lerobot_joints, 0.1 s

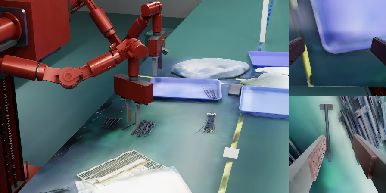R joints 165 -107 -122 -38 29 111 -30, 443 -78 32, -1 0 -100, 91 -41 0, 36. L joints -124 -88 103 -110 -14 140 -22, 405 409 72, 2 0 -100, 2 -100 0, 94. Camera 970 -1670 831, -27 88 -39, 96 29 0
{"right_j1.pos": 165.3, "right_j2.pos": -107.4, "right_j3.pos": -122.3, "right_j4.pos": -38.4, "right_j5.pos": 28.8, "right_j6.pos": 110.6, "right_j7.pos": -29.7, "right_grip.pos": 38, "left_j1.pos": -123.5, "left_j2.pos": -87.7, "left_j3.pos": 103.1, "left_j4.pos": -109.6, "left_j5.pos": -13.9, "left_j6.pos": 140.0, "left_j7.pos": -21.8, "left_grip.pos": 100}

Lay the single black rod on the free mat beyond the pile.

{"right_j1.pos": 165.3, "right_j2.pos": -107.8, "right_j3.pos": -122.0, "right_j4.pos": -38.2, "right_j5.pos": 28.3, "right_j6.pos": 110.5, "right_j7.pos": -29.9, "right_grip.pos": 36, "left_j1.pos": -123.5, "left_j2.pos": -87.7, "left_j3.pos": 103.1, "left_j4.pos": -109.6, "left_j5.pos": -13.9, "left_j6.pos": 140.0, "left_j7.pos": -21.8, "left_grip.pos": 100}
